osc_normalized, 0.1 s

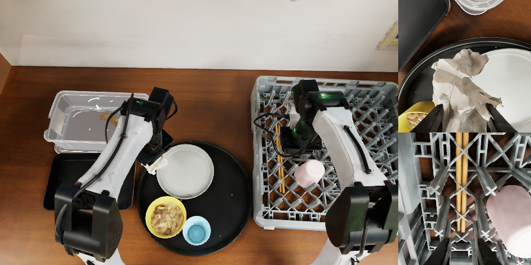R 360 -223 144, -4 -1 -100, -4 -100 1, 22. L 338 176 140, 0 8 -100, 72 -69 -6, 35. Camera 35 39 913, 44 1 -90, 2 -100 0

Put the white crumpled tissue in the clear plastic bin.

[-0.004, -0.003, -0.004, 0.004, -0.001, 0.000, 0.53, 0.042, 0.071, 0.024, 0.016, -0.008, -0.058, 0.88]
